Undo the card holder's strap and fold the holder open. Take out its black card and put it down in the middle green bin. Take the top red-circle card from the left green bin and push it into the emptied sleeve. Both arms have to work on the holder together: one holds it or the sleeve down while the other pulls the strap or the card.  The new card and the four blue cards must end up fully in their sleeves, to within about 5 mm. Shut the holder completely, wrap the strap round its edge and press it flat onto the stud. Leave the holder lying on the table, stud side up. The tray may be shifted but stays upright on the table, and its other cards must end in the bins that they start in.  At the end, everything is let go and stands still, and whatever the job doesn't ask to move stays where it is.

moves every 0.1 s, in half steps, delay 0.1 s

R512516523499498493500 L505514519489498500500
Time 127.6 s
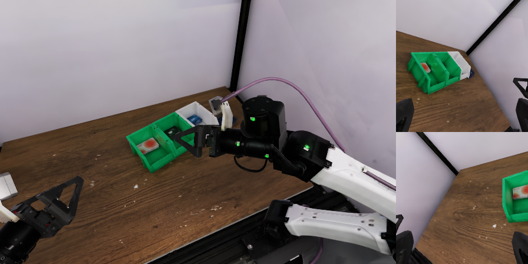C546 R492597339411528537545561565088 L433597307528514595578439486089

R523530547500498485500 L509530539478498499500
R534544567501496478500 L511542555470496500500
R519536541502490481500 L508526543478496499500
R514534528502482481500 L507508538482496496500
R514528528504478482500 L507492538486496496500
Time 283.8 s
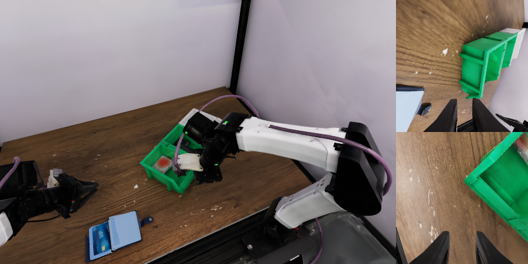C546 R496648342470595503474489596027 L423645329551559562531420551012

R434494571531448498507 L529528428535556474500
R435494570532448497512 L534530423534556473500
R436494570532448497507 L535536419533556471500
R436494570530448496512 L538540414531556470500
R439496569530448496507 L537540409530552467500
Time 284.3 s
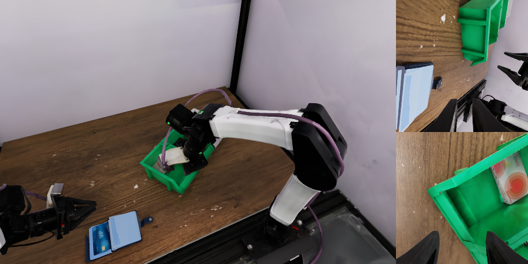C546 R485649354473596508447478582043 L426651317575542552531409529012

R455494552523462497505 L531520433527538473500
R459494548523464497507 L521496461526524481500
R464492543521466496507 L511484485523514486500
R459490543520468498505 L506482496517506490500
R470492535516476498500 L500488504511500490500
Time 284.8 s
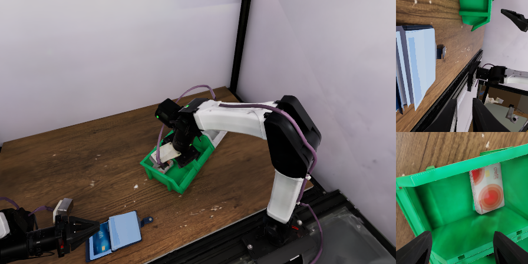C546 R477650362474596512430473566054 L431653308586532540528405515012

R476494529514478497508 L500496504505498489500
R477492527513480499507 L498498505502496490500
R476490529513482499505 L498500505500496491500
R478494525512484499500 L498498505501498494500
R479492523511486500500 L498498504
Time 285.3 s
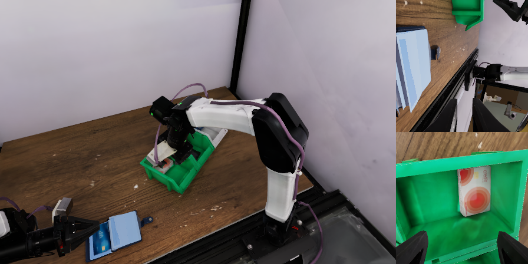C546 R474651366474596514423471557062 L431653308587527541524404513012

R479492523511486500500
R481492524509486500500
R482492521509488500500
R486492516506492501500
R493492510506496501500
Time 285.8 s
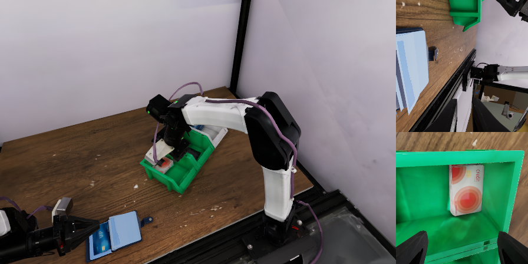C546 R472651368474595515419470551062 L431653308587526542523403513012

R494490508
R494490508
R492490508
R492490508
R493492506
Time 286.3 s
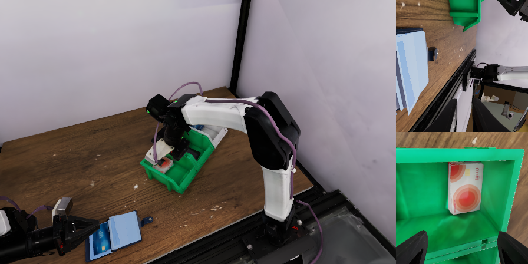C546 R471651369474595516419469550062 L430653308587526542523403513012

R497498503
hold
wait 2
R495520496492500488500
R492536492484500476500
R491552490478502466500
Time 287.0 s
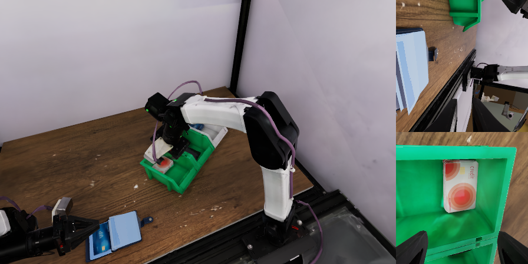C546 R469651371475596516418470550062 L430653308587526542523403513012

R503564479473502458500
R511570470477502464500
R514566469482502472500
R519554471486504481500
R513544480492504488500
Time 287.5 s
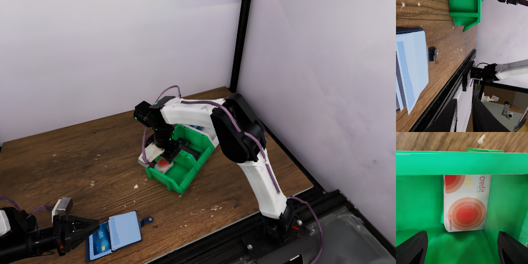C546 R466663371491599506415489551062 L430653308587526542523403513012

R510540482493504490500
R507540484494504493500
R507540484494504493500
R507538484496504494500
R507534484495502496500
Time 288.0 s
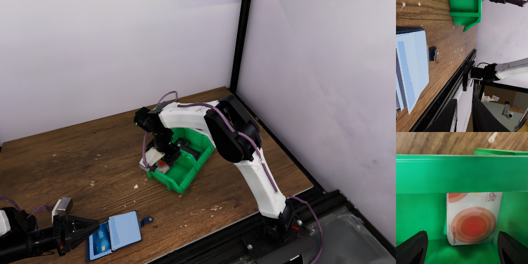C546 R467669371493600505415492552062 L430653308587526541523404513012

R507526484495502496500
R505526483495502496500
R505528485495502496500
R506528485
R507526484
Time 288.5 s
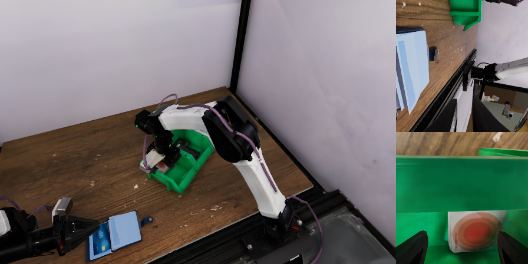C546 R467671371494600505415492552062 L430653308587526541523404513012

R507520484
R506516485
R506514485
R506514485
R506512485
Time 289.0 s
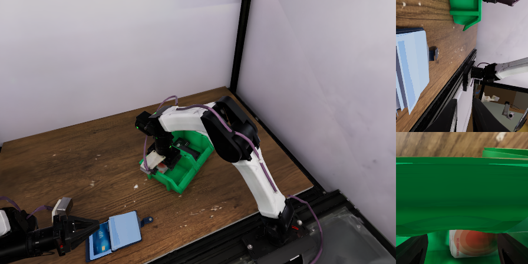C546 R467673371494600505415492552062 L430653308587526541523404513012

R506508487
R504504491
R504500495
R503500497
hold
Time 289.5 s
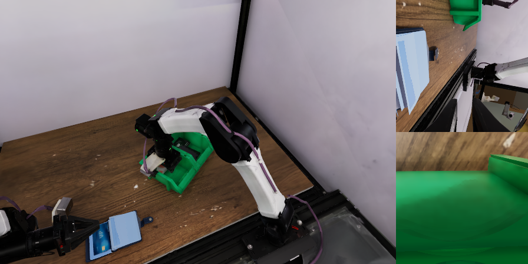C546 R467674370495600504415493553062 L430653308587526541523404513012

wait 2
R502504501
R503510499
R503508499
R499506502
R499506502
R499506502
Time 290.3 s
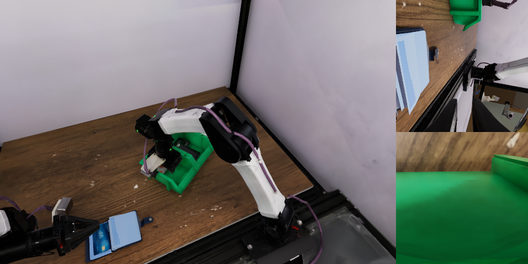C546 R467674370495600504415494553062 L430653308587526541523404513012

R499506502
R500506500
R500504500
R502506501
R502504501
R503504499
R503504499
R503504499
R502504501
R505504498
R509504495
R511504494
R514504493
R515502491
R520502489
R520502489
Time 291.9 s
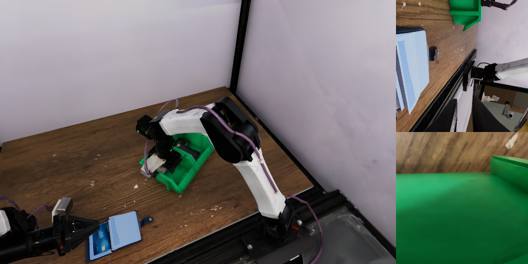C546 R467675369492600505416491553062 L430653308587526541523404513012

R520502489
R519502491497500492500
R519502491497500492500
R520502489497500492500
R519502491497500492500
R519502491497498492500
R519502491497498492500
R519502491497500492500
R519502491497500492500
R519502491497500492500
R519502491497500492500
R519502491497500492500
R517500492497500492500
R514498493497500492500
R511496496497500492500
R508494497497498492500
R505492498497498492500
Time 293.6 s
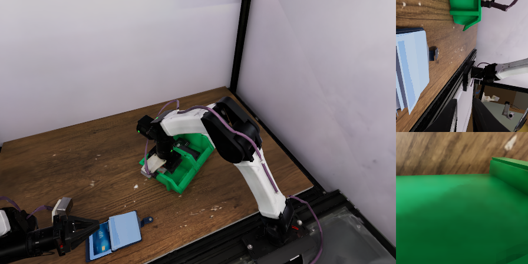C546 R467675369492600505416490553062 L430653308587526541523404513012

R502490501496498494500
R502484501498500495500
R499480502
R498466504
R497452503502500501500
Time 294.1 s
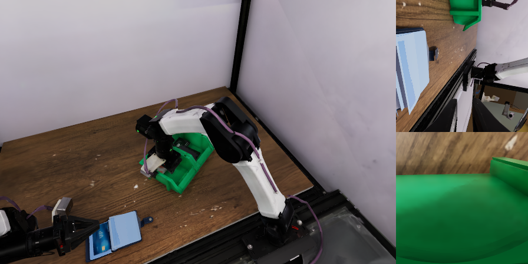C546 R467674369494600504416493553062 L430653308587526541523404513012

R488450508505498504507
R478448515508498508507
R469446521508498512505
R466446522510500513500
R467452521508500512500
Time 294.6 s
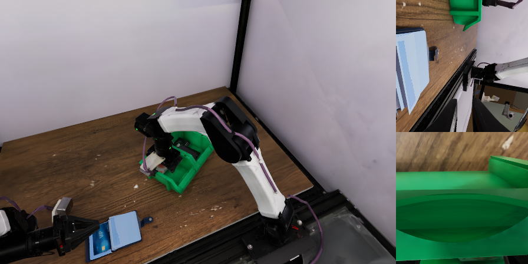C546 R467671370494600504416493553069 L430653308587526541523404513012

R470456519509500510500
R466458522508498512500
R467460521508498512500
R470464518508498512500
R476466516509500510500
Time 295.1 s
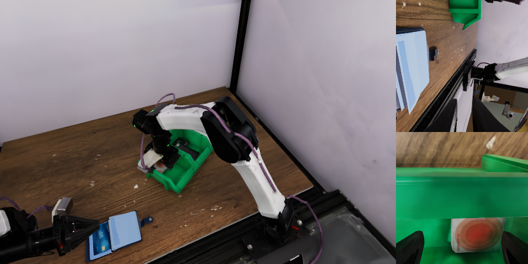C546 R465670371494600504416492553069 L430653308587526541523404513012

R478468516509500510500
R476466516509500510500
R477466514509498510500
R479468513507498510500
R483474510505498509500
R489480506504500506500
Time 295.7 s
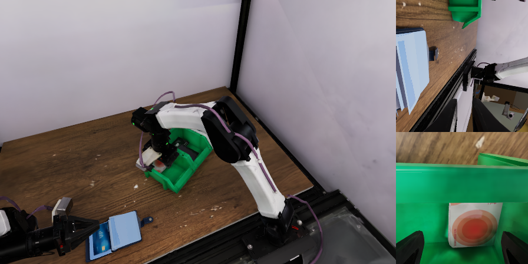C546 R463667372491599506416490553069 L430653308587526541523404513012

R492486503
R495488502
R495490502
R496490500
R496490500
R497492501
R497492501
R497492501
R499494502
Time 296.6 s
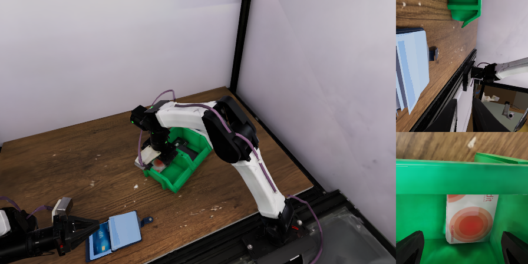C546 R462666372490599507416488553069 L430653308587526541523404513012

hold
hold
hold
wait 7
R502516496497504497486
R501526492496506494486
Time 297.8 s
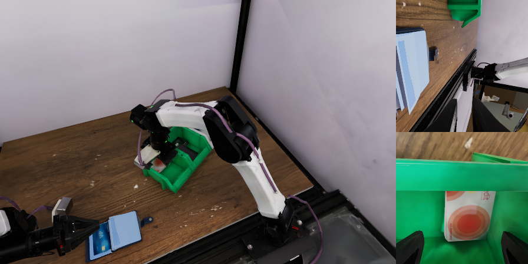C546 R462666373489599507416487553065 L430653308587526541523404513012

R502534490493508490490
R503540488492508488500
R504544486492508488500
R509554484491506485500
R513558486491506485500
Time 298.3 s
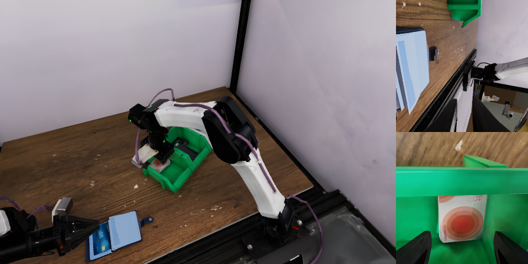C546 R460666373489599508418486555055 L430653308587526541523404513012

R514560489491504485500
R514558489490504487500
R514552489492502488500
R512546488492502488500
R512544488492502488500
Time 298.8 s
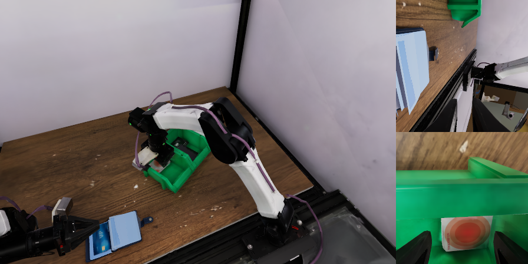C546 R461668372491599507418488556055 L430653308587526541523404513012

R512544488492502488500
R512542488493502490500
R511540490493502490500
R511534490493502490500
R510526491494502493500
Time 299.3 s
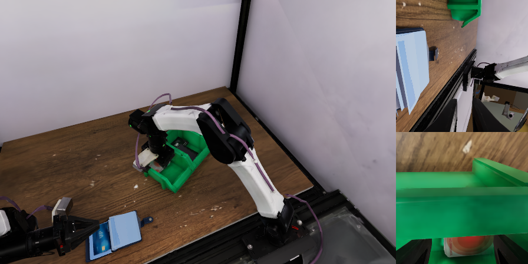C546 R461672372493600505418492557055 L430653308587526541523404513012

R507514494
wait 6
R503502499
R503504499
R505506498
R509506495
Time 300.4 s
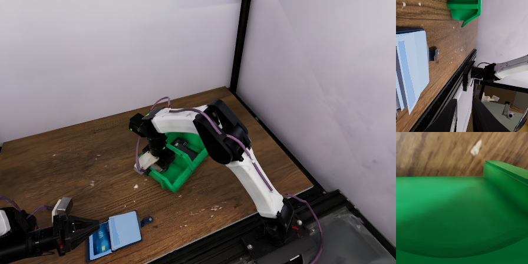C546 R462674371495600504418494557055 L430653308587526541523404513012

R512506492
R516504489
R521504487
R524504484
R528504482498500495500
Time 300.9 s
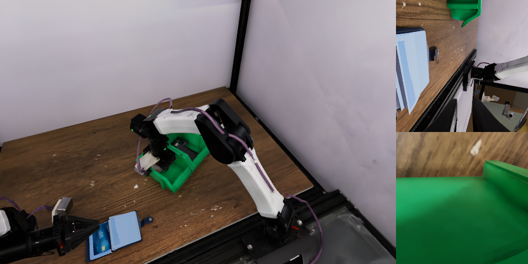C546 R462674371492599506418490557055 L430653308587526541523404513012

R531504479497500492500
R528504482497500492500
R522504484495500491500
R520504485495500491500
R520502485495500491500
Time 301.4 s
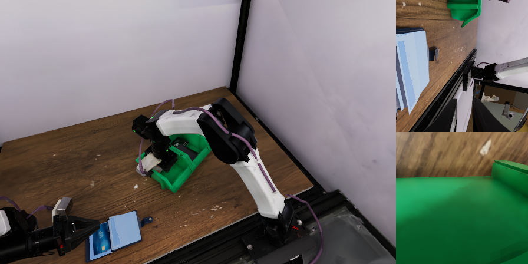C546 R464675370492599507419490557055 L430653308587526541523404513012

R520502485495500491500
R520502485495500491500
R519502486494500493500
R519502486494500493500
R516502488496500494500
R512504492496500494500
R507504494
R503504497
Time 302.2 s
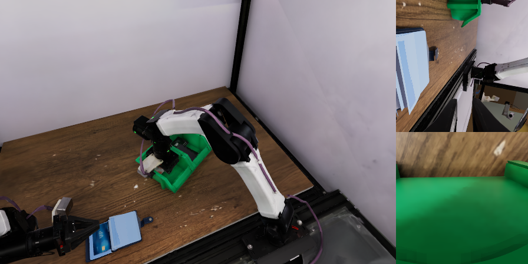C546 R466674369495600505418493557055 L430653308587526541523404513012

hold
hold
hold
hold
hold
R497504501
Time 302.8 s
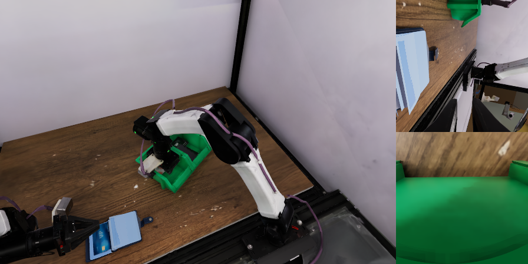C546 R466674368495600504418494557055 L430653308587526541523404513012

R497504503
R497504503
R496504505
R494504504
R494504504
R493502506
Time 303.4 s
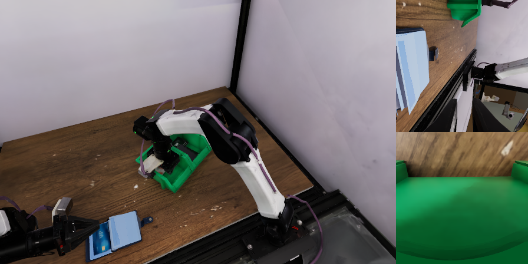C546 R467674368496600504418495557055 L430653308587526541523404513012

R493500506
R490498507
R490496507
R490490509
R490486509
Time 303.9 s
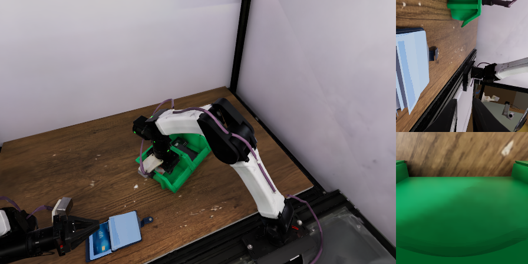C546 R467674368497600503418496557055 L430653308587526541523404513012

R490474509504500506500
R488464508505500509500
R478448515509500515514
R469432521514500519514
R465434524515500522510
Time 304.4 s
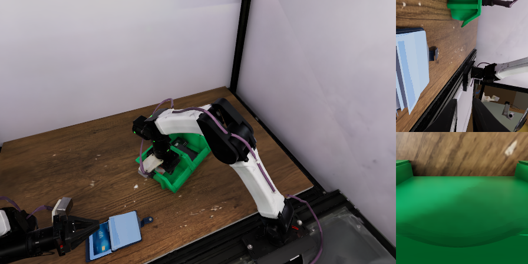C546 R467674368499600502418498557068 L430653308587526541523404513012

R465436526515500522500
R468438523515500522500
R468438523513500521500
R468440523513500521500
R468440523513500521500
R471442522514500519500
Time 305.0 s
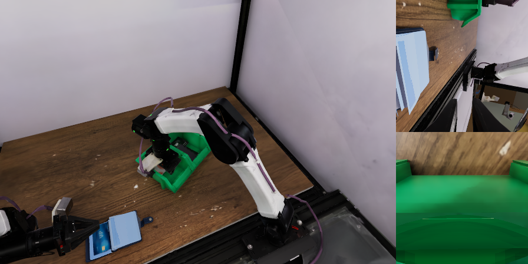C546 R466672368497600503418496557069 L430653308587526541523404513012

R477452518512500516500
R483470514509500510500
R492492508504500506500
R498508504
R503512499
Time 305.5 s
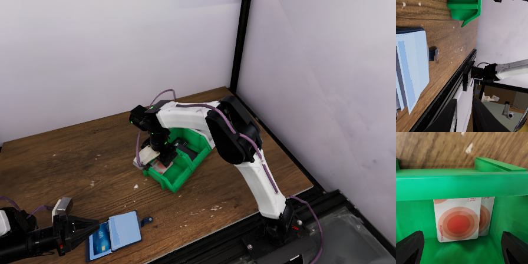C546 R462664371488599509419486557069 L430653308587526541523404513012

R505514498
R506514496
R508514497
R508514497
R508512497
R503508497
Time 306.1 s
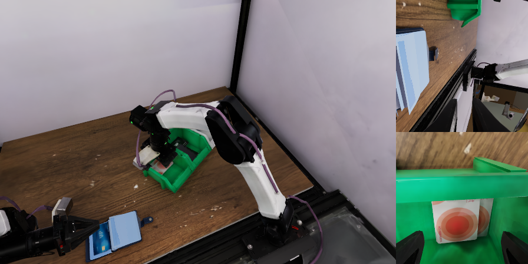C546 R463665371489599509419486557069 L430653308587526541523404513012

R503506497
R503506499
R503506499
R503506499
R501506498
R501504498
R500504500
R500504500
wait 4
